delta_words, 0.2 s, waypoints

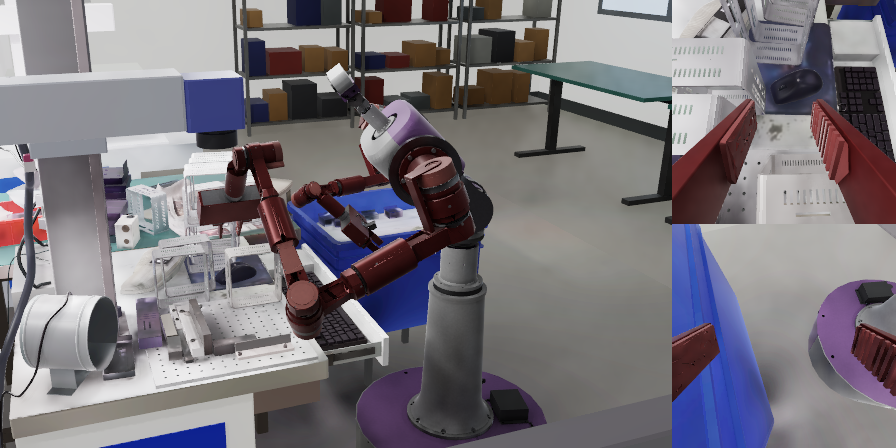R 144 924 2303, 73 69 4, 2 4 -100, 92. L -266 662 1762, -19 79 59, 95 -2 33, 37. Base. Camera 841, 0 34 94, 100 0 0

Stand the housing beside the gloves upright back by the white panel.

done
